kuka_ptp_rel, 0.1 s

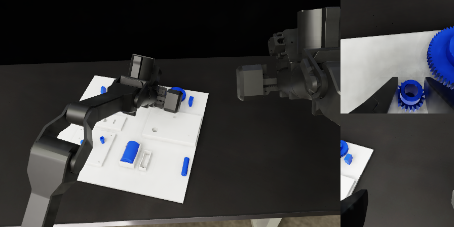R joints -1 70 74 -44 0 -2, 356 -255 283, 77 -1 -64, 0 -100 2, 58. L joints -24 143 110 -7 0 1, 594 -19 34, 69 -32 -65, -42 -91 -1, 18. Camera -120 -10 716, 68 -5 -73, -8 -100 -1

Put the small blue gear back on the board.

R: GRIP(58.9)
L: PTP_REL {A1 -0.05, A2 0.04, A3 -0.04, A4 0.08, A5 0.03, A6 0.03}
L: GRIP(24.3)
